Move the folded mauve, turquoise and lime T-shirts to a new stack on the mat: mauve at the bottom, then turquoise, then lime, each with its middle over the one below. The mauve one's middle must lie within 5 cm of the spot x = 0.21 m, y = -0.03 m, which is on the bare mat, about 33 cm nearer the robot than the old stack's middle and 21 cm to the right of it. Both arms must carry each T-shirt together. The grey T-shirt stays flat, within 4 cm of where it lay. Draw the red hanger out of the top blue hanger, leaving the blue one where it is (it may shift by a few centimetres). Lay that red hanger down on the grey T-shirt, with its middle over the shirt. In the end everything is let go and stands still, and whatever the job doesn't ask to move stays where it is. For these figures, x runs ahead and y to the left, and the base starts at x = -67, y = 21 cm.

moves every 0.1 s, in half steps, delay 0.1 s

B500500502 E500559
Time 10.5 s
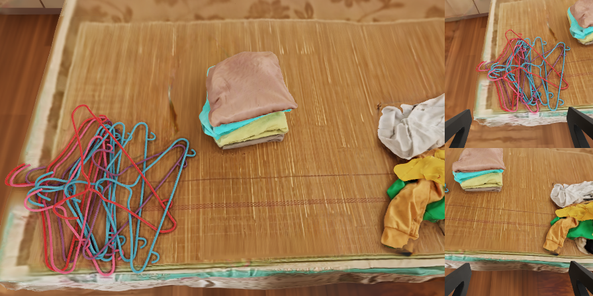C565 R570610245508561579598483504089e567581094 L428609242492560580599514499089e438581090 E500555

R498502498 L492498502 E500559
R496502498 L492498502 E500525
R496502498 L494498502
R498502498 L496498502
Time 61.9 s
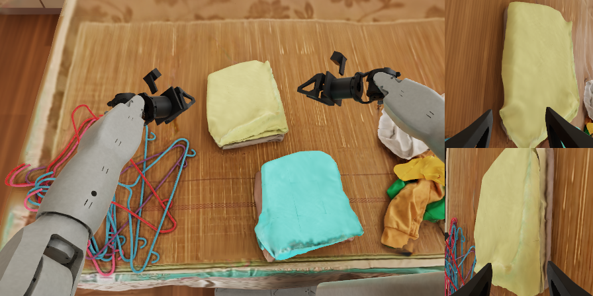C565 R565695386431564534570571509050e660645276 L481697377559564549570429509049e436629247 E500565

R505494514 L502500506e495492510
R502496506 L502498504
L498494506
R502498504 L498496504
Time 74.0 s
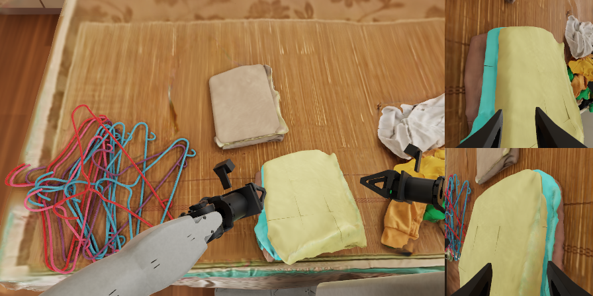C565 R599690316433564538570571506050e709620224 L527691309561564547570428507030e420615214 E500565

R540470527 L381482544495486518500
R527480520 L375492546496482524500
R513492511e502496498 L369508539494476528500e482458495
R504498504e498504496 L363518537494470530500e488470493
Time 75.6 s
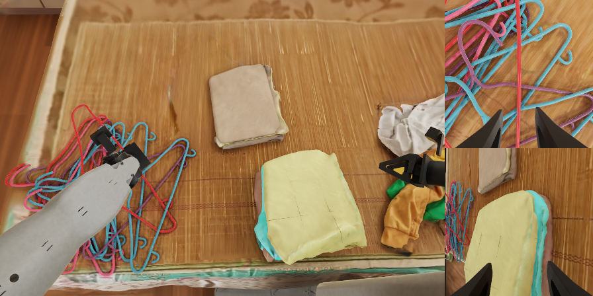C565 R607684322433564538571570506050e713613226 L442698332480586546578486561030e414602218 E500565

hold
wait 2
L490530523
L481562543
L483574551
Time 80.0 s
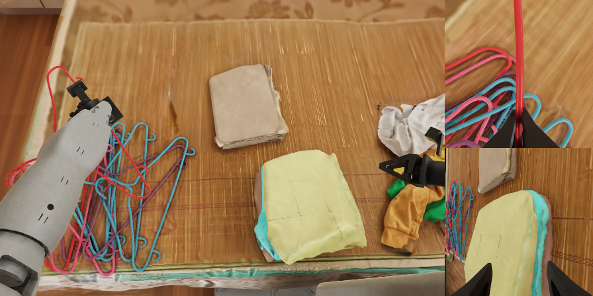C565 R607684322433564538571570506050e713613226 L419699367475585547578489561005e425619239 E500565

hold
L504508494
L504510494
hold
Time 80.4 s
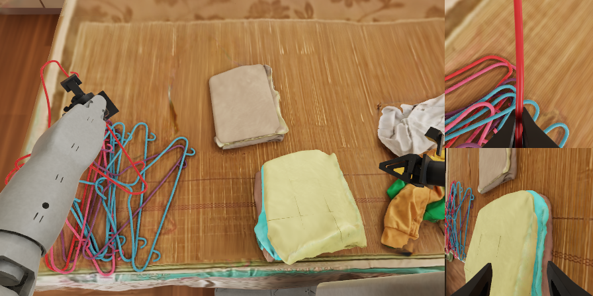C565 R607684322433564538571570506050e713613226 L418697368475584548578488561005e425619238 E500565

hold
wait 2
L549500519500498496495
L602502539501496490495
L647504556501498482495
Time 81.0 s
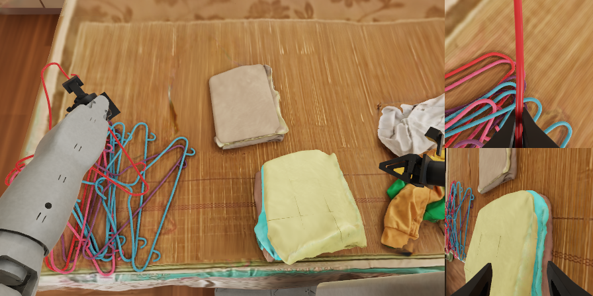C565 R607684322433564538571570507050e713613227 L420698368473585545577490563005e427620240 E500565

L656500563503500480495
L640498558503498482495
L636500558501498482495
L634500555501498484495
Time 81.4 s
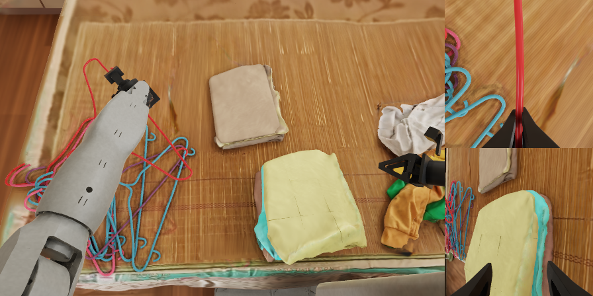C565 R607684322433564537571570507050e713613227 L448698377483588545574481564005e437630248 E500565

L634498559501498484495
L638504556501498484495
L639508554501496484495
L639510554501496486495
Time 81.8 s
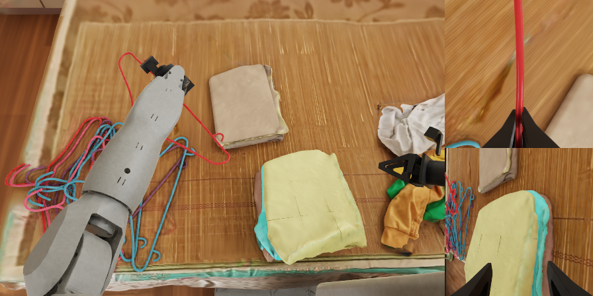C565 R607684322433564537571570507050e713613227 L473699387491589545571474566005e450637259 E500565

L639512554501498488495
L638516556501500490495
L636516556501500490495
L632518555501498490495
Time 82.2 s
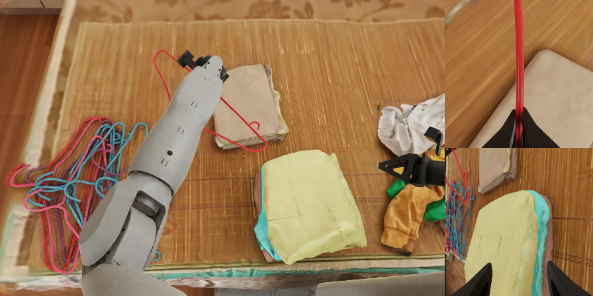C565 R607684322433564537571570507050e713613227 L498702396497589545567469567005e467642270 E500565

L633518553501498492495
L621524549501498492495
L611528544503500492495
L580536534502500494495
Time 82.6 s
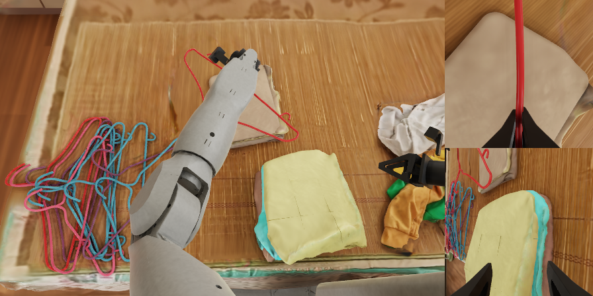C565 R607684322433564537571570507050e713613227 L522708405501590544565466568005e485643280 E500565

L558542524
L525544514
L509542509
L502530504
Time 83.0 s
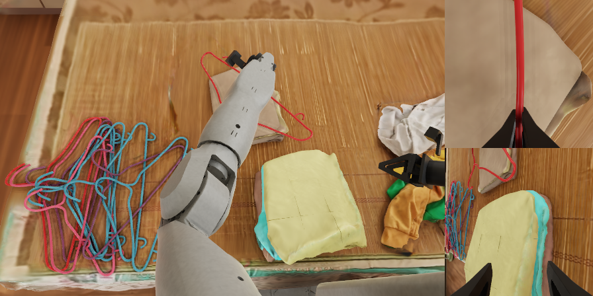C565 R607684322433564537571570507050e713613227 L532716409503590544564464568005e496642285 E500565

L498522504
L498512504
L502506506
L502502506
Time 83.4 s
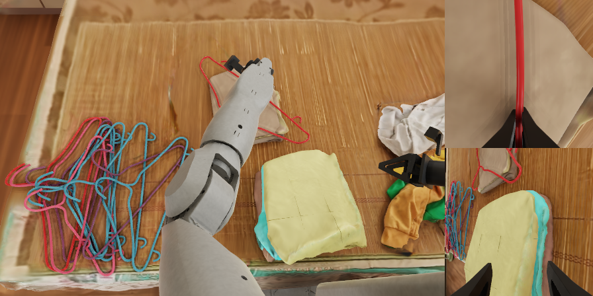C565 R607684322433564537571570507050e713613227 L531720409502590544564465568005e498642285 E500565

L504500504e493494508
L502500504e494496506
L502498504
hold
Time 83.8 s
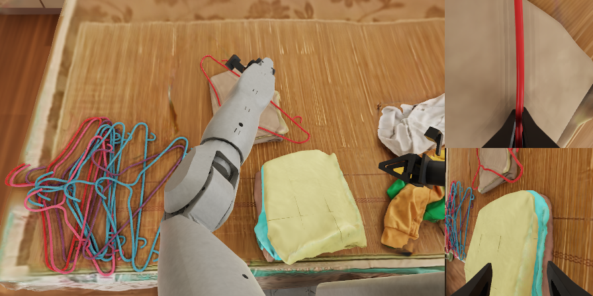C565 R607684322433564537571570507050e713613227 L532720409502589545564465568005e497641286 E500565

hold
hold
hold
L500502500500500498527
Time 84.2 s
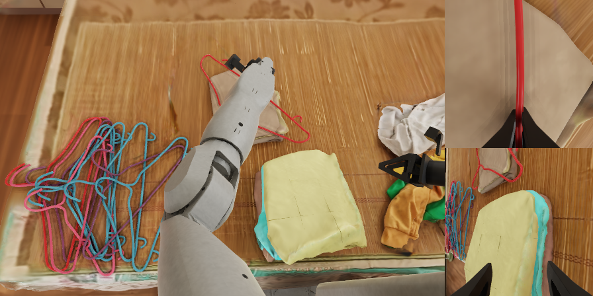C565 R607684322433564537571570507050e713613227 L532720410502589545564464568005e497641286 E500565

L500500500500500498527
L499488492500500500521
L497476484
L492458471
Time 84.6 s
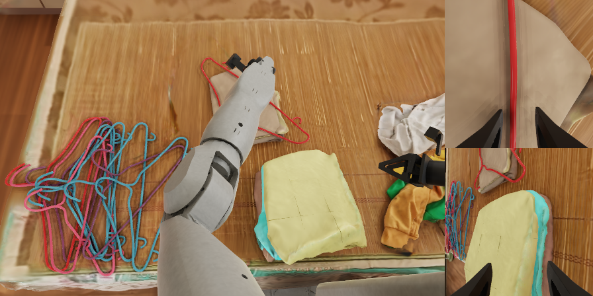C565 R607684322433564537571570507050e713613227 L533718409503589545565464567030e496641285 E500565

L478444466
L447440458
L421444450
L394450443
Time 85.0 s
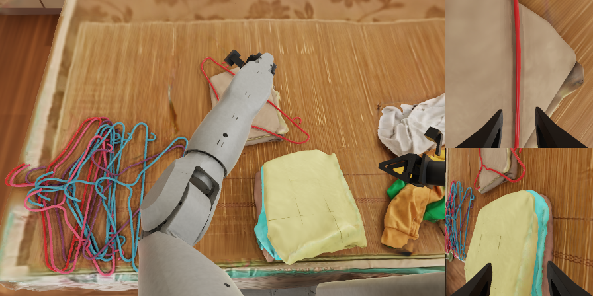C565 R607684322433564537571570507050e713613227 L529706402504589545565463567030e485643279 E500565

L380452438e365476447
L374454437e353452452
L368446435e347438449
L362432434e352432442
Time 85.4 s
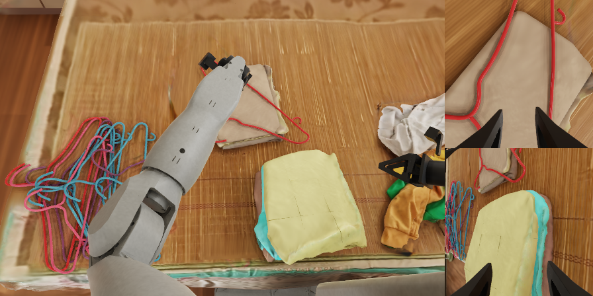C565 R607684322433564537571570507050e713613227 L511699392504590544564464568030e465640270 E500565

L356422432e356430434
L374436441e382438438
L393452447e408450445
L432474463e444470464
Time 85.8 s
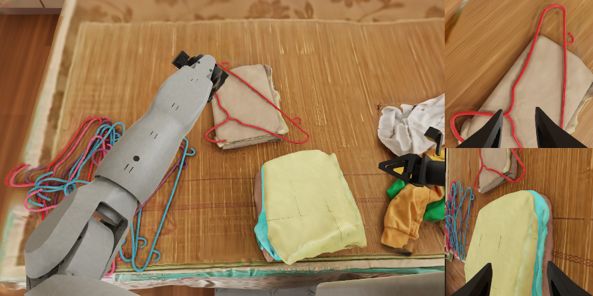C565 R607684322433564537571570507050e713613227 L494689384504589545564463567030e447632263 E500565

L471496482
L504504496
L512502499
L508502499
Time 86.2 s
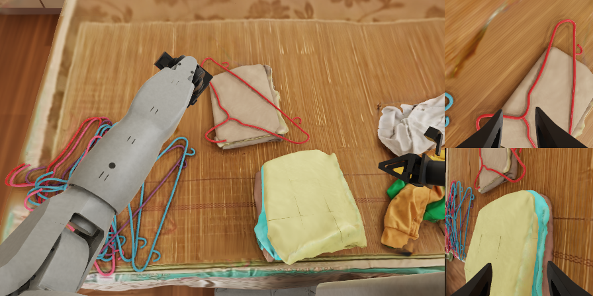C565 R607684322433564537571570507050e713613227 L486686381502589545563464568030e441629258 E500565

hold
hold
hold
hold
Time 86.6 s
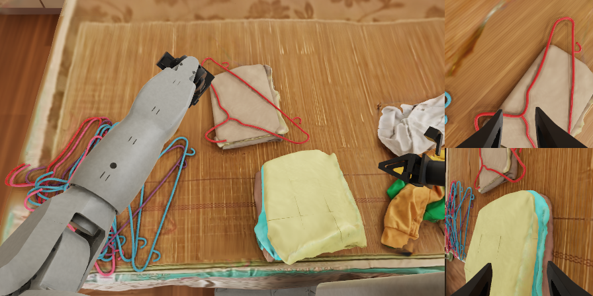C565 R607684322433564537571570507050e713613227 L487686381502589545563464568030e441629258 E500565

hold
hold
hold
hold
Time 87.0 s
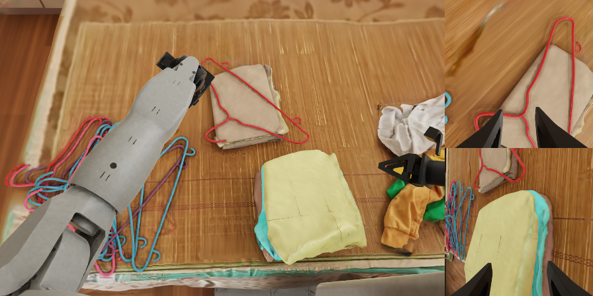C565 R607684322433564537571570507050e713613227 L487686381502589545564464568030e441629258 E500565

hold
hold
hold
hold
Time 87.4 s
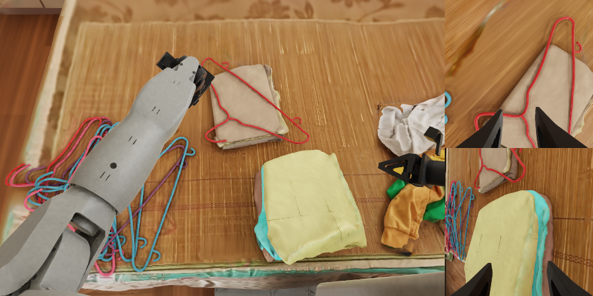C565 R607684322433564537571570507050e713613227 L487686381502589545564464568030e441629258 E500565

hold
hold
hold
hold
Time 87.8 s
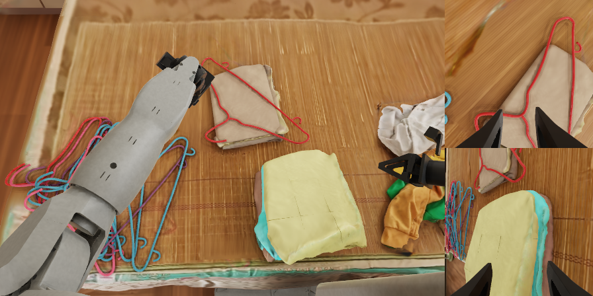C565 R607684322433564537571570507050e713613227 L487686381502589545564464568030e441629258 E500565

done
